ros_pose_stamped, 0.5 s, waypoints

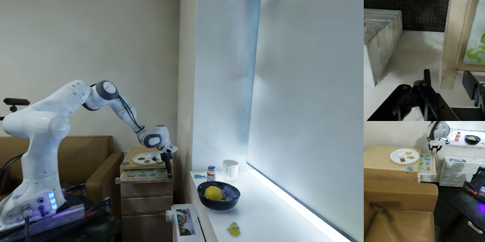R 664 -86 -14, 10 -13 -99, 70 71 -2, 49. Camera -204 -851 506, 79 60 -13, 61 -79 0
pose: {position: {x: 0.6638, y: -0.0862, z: -0.0138}, orientation: {x: 0.379, y: 0.922, z: -0.039, w: 0.071}}
gripper: {position: 0.0492}

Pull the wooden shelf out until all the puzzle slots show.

pose: {position: {x: 0.6743, y: -0.0895, z: -0.0236}, orientation: {x: 0.380, y: 0.921, z: -0.032, w: 0.079}}
gripper: {position: 0.0087}
